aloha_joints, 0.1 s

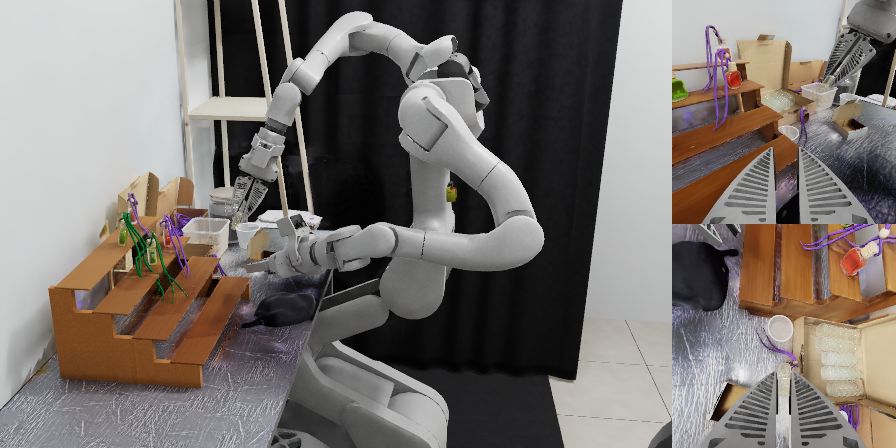R joints 31 -44 -119 -129 58 -49 15, 238 -20 164, 33 30 -90, 91 14 38, 15. L joints 141 12 -25 -148 -13 24 -37, 116 193 123, 78 -47 -40, -52 -86 0, 29. Base. Camera -476 1748 831, 23 -91 -34, -97 -25 0
[2.458, 0.209, -0.441, -2.585, -0.228, 0.424, -0.654, 0.24, 0.538, -0.776, -2.080, -2.257, 1.014, -0.856, 0.259, 0.13, 0.000, 0.000, 0.000]

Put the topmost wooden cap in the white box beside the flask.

[2.458, 0.209, -0.441, -2.585, -0.228, 0.424, -0.654, 0.25, 0.538, -0.776, -2.080, -2.257, 1.015, -0.856, 0.258, 0.07, -0.001, 0.000, -0.020]
